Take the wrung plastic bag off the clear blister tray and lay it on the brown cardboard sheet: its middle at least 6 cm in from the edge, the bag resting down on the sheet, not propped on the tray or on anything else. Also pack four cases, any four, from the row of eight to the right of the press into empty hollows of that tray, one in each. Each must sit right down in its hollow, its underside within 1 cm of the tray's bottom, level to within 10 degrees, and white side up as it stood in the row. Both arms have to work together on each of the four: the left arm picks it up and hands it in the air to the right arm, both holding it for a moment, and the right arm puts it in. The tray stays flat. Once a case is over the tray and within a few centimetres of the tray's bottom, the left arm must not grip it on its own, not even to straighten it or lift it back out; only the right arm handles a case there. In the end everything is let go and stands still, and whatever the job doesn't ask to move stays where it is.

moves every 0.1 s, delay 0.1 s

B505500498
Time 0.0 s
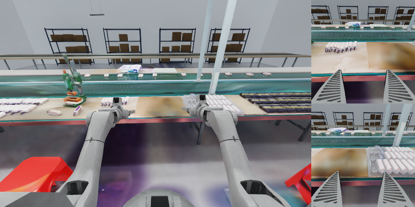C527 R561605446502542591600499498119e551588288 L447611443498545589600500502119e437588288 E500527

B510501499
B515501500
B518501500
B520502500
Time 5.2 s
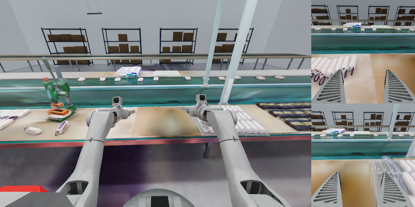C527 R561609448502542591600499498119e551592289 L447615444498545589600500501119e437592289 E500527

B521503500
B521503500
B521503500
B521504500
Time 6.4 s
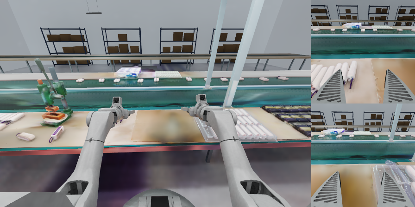C527 R564610448502542591600499498119e554593290 L450615445499545589600500501119e439593290 E500527

B521504500
B521504500
B521504500
B521504500
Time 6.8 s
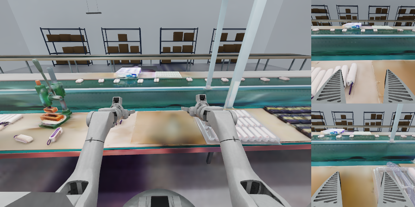C528 R559612444501542591600499499119e551595286 L445617440498545589600500502119e437595284 E500527

B521503500
B521503500
B521503500
B521504500
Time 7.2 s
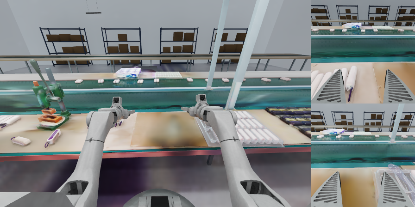C527 R561606447501542591600499500119e553589288 L447611442497545589600500503119e439589287 E500527

B516503500
B511503500
B506503500
hold
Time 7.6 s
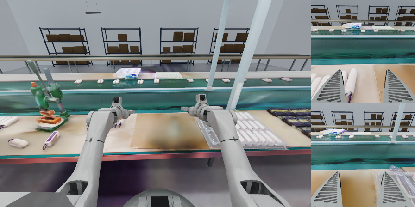C528 R563612445501542591600499499119e554595287 L449618441498545589600500502119e440595285 E500527

hold
hold
hold
R511497499498499500460 L497501497499500500460
R523493499496499500460 L494503494497499500460
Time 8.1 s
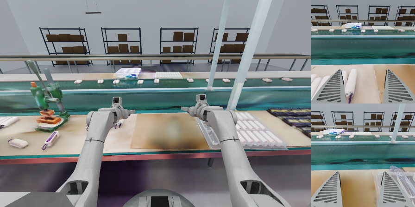C528 R563613445500542591600500500109e556595287 L449618440498545589600500502109e440595285 E500527

R542493498495499499460 L488505491495499500460
R552496498493498499483 L485506489494499500461
R563504497491498498493 L483508488493498500471
R567507496491498498500 L484509488492498500495
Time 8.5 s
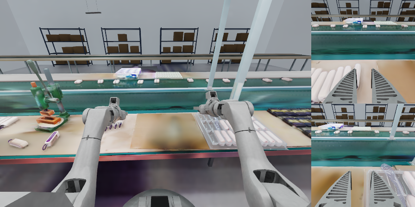C528 R579612444498550586600499503057e567592294 L444621437496552585600501504038e438594286 E500527

R569512496491498499500 L484511490492499500500
R569515497491498499500 L484513492492499500500
R557515500492498498500 L489514496493499500500
R541513502494499498500 L495512500495499500500
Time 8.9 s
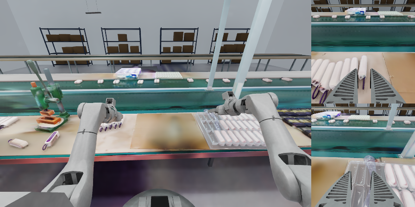C528 R607620443495563578600498508057e585583301 L437626433494562578600502506035e436592290 E500527

R523509503 L498507502
R511506504499499500500 L499504502
R502504502 L499502501
R502499501
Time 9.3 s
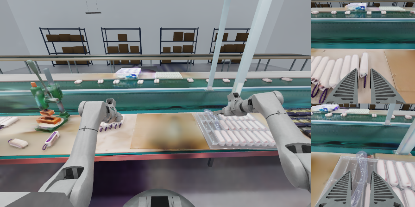C528 R613623444495565576600498508057e590578304 L437629433494564577600502506035e436590292 E500527

hold
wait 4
R500503504500500500495 L501503507499499500500
R501507507500500500495 L501505515
R501509510500500500491 L502506521
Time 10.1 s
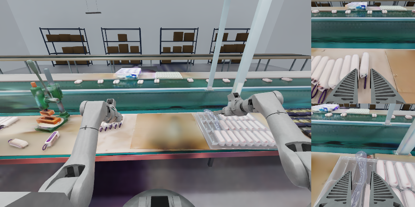C528 R613624445495565576600498509054e590577305 L437630435493564576600502507035e436589293 E500527

R501511512500500500494 L501508524
R501511514 L500508518
R502511514 L500507511
R501511510 L500506505
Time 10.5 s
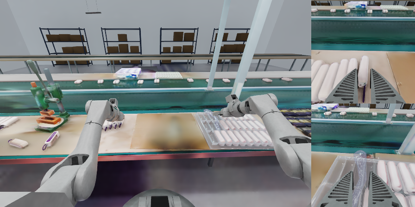C528 R614630450494565575600498509046e588574309 L437634443493564576600501508035e437585299 E500527

R500511506 L500505502
R499510504 L501503501
R500509503 L502501500
R500507503 L506500500
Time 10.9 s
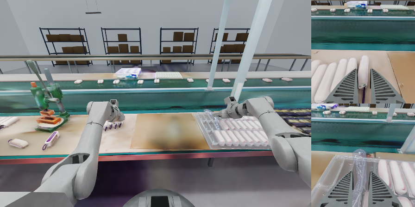C528 R614634452494565576600499509046e586572311 L438635444493564576600501508035e437585299 E500527

R500506502 L509500499
R500503501500500499495 L506502499
R500502501500501499495 L500503499
R500501501500501500490 L498509499
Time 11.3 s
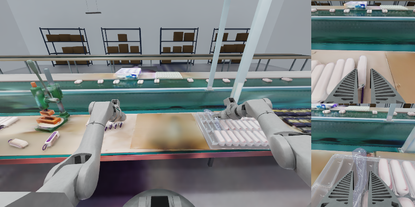C528 R614635452495565576600498508042e585571312 L440635444493564577600501508035e438585299 E500527

R499501500500500500490 L498513499
R500500499500500500490 L499512497499500500495
R500500500500500500490 L499505498500500500495
R500501499500500500495 L499502499500500500490
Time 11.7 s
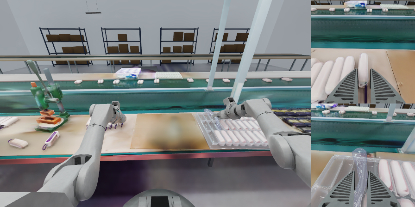C528 R614635453495565576600498508037e585571312 L439638444493564576600501508032e438586299 E500527

R500502499500500500495 L500502499500500501490
R497491498500500500495 L501493499500500501490
R494482497500500500505 L501486498499500500495
R480476493 L504479497501504502495
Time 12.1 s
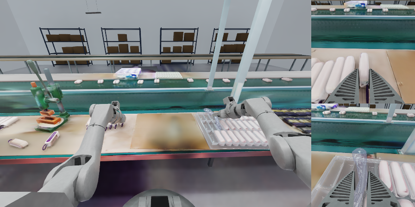C528 R612631453495565576600498509037e585573310 L439636443493565576600501508027e437586298 E500527

R468475489 L507474497504509504495
R450482485 L507476493505512506505
R441489483 L508479490505513507500
R435498481 L511482488506514507500
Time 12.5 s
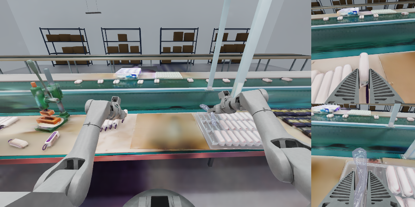C528 R596621448496565576600497508037e579580306 L444625442501559581599508492027e431586295 E500527

R436503481 L513483488506514507500
R437510480 L516485487506514507500
R436515481 L518485487506514507500
R436525481 L520487486505515507500
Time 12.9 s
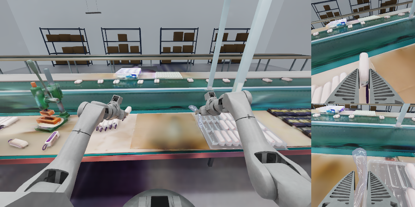C528 R571623441496564576600497508037e566588299 L450618437513552584594520474027e422587289 E500527

R439531482 L521488486505515506500
R453534486 L518490488505513506500
R466534490 L517492488505512505500
R481530493 L514494490504509504500
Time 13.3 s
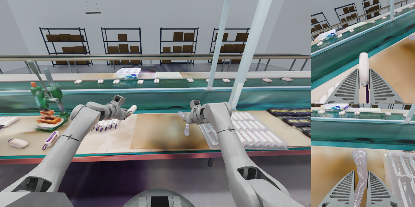C528 R553635436495565576600498508037e555592292 L458613433525547585586530458027e414585284 E500527

R489524495 L511497492503507503500
R496516497 L509499495501505502500
R498511498 L506500496501503501500
R498506499 L504499498
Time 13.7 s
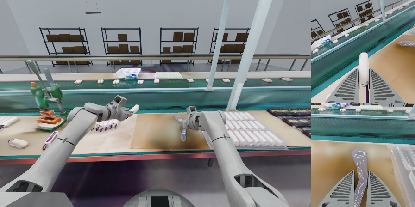C528 R551642435495565576600498508037e553594289 L461612431529546584582534454027e411584282 E500527

R498503499 L502500498
R498502499 L502500499
R499502499 L502500499
R499501499 L502500499
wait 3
R500500500500500500516 L506498496
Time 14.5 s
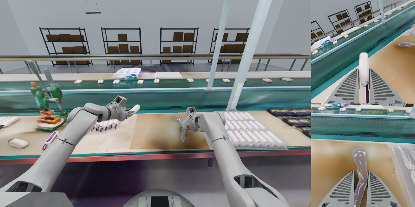C528 R550642434495565576600498508037e553594289 L461612431529545584582534453027e411584282 E500527

R500500500500500500516 L510495493500501501500
R499489497500499499510 L513495490502505503500
R499479495501497499500 L514495489504509505500
R498472492505489496500 L516495488505512506500
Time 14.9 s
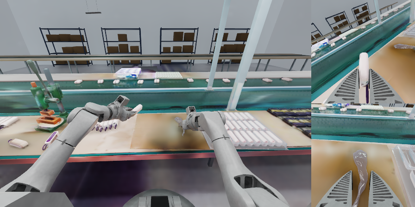C528 R550638434494564576599497510050e557595287 L467610427534544583577537448027e409583281 E500527

R497470490508483492500 L516494489505513506500
R499470486510480490500 L516495489506513507500
R496467485512478490500 L516496489506513507500
R494469482512477489500 L516497489506513507500
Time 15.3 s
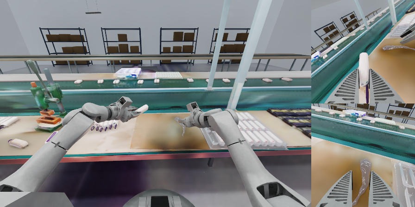C528 R547626430481556581593485533050e570598283 L475607423546541579564546439027e405581279 E500527

R492470481511477488500 L516496491506512507500
R489471480511476488500 L517496491506512507500
R487472480511476489500 L517495492506513507500
R484474479511477489500 L517495493506513507500
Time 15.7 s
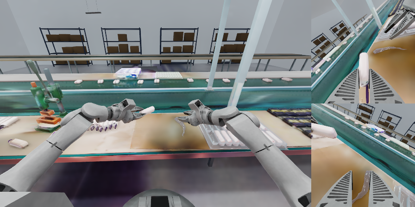C528 R541612421458546579570461560050e592595276 L484606417558540571545557431027e402577280 E500527

R482474479512477489500 L517495494507512507500
R479475480512476489500 L518495495507512507500
R479478482511477489500 L519495495506513506500
R474480487512477489500 L519494497507513506500
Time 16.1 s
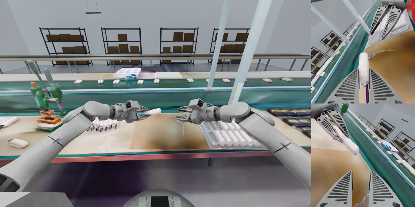C528 R532604413442542570544444570050e602590275 L492605414567540563528565430027e401574283 E500527

R470482491513477489500 L519495498507513507500
R472489500512480491500 L518496499506511506500
R475494508510482492500 L516494501506510505500
R481497512508486494500 L513496501504508504500
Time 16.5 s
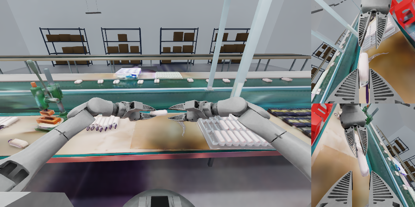C528 R520602409428542555513429570050e604586283 L500604412574541554510572432027e403570290 E500527

R487495516507491497500 L510496503504506503500
R491498512504496499500 L506498503503503502500
R494497509 L503499502
R497497505 L501501502
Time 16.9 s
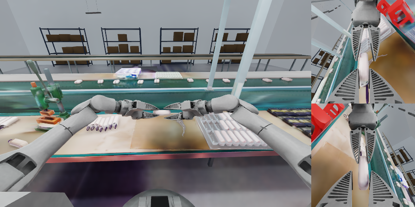C528 R514604413424541550502425566050e599584291 L504603412576541550503575434027e404569294 E500527

R499496503
R499496502 L499501502
R499496502 L499501502
R500496502 L499501502
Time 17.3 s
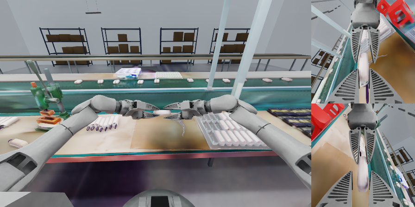C528 R514604413424541550502424565050e599584292 L504603412576541550502575434027e405569294 E500527

R500496502
R500497501
hold
hold
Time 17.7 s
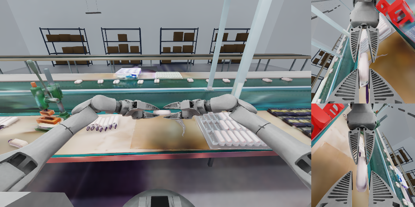C528 R514603413424541550502424565050e599583292 L504603413576541550502575434027e405569294 E500527

hold
R499500499499499500495
R498500499499499500495
R498500499499499500490
R498500499499500500490
R499500499500500500490
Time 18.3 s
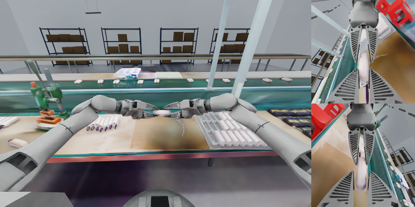C528 R514603413423541549501425566037e598583293 L504603413576541550502575434027e405569294 E500527

R500501499500500500490
R500502499499500500490
R500502499499500500490
R500502499500500500490
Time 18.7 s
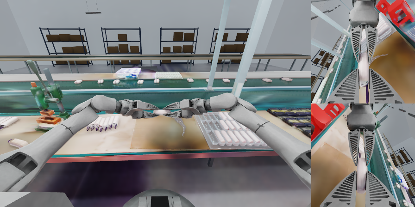C528 R513602413423541549501424566027e598583293 L504603413576541550503575434027e405569294 E500527

R500502499500500500495
R500501499500500500495
R500501500500500500495
R500501500500500500505 L500500499500501500529
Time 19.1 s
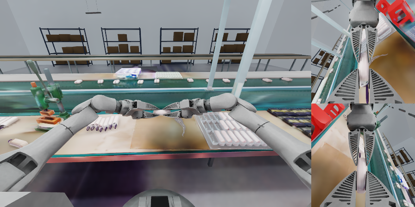C528 R513603413423541549501424566027e598583293 L504603413576541550502575434027e404568294 E500527

L500500499500501500529
R511500500 L492490491500500500517
R522500500 L483482482
R538500504497508504500 L473488485497493497500
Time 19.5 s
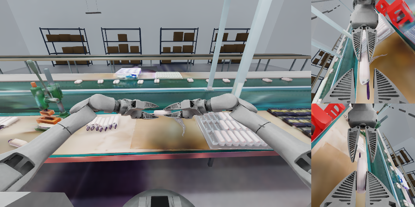C528 R517603413423541549501425566027e600583291 L501599410576541550502576435055e402569290 E500527

R547500507494515508500 L469497490494485494500
R553506510492519509500 L465506494492480491495
R557508514491521510500 L462510496491479490495
R558508517490522511500 L462515499490478490490
